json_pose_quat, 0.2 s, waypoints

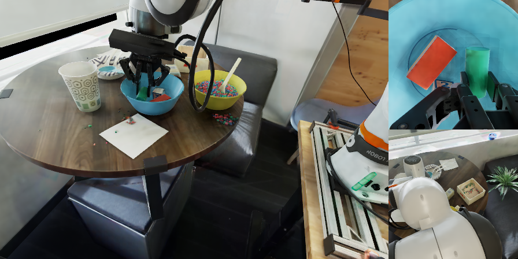R 644 88 41, 10 9 -99, 94 33 12, 28. Camera 342 534 359, 22 -73 -65, -93 -36 9
{"arm": {"position": [0.644, 0.088, 0.041], "rotation": [0.014, 0.577, 0.814, 0.063], "gripper": 0.028}}

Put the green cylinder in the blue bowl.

{"arm": {"position": [0.644, 0.089, 0.040], "rotation": [0.017, 0.575, 0.815, 0.070], "gripper": 0.004}}
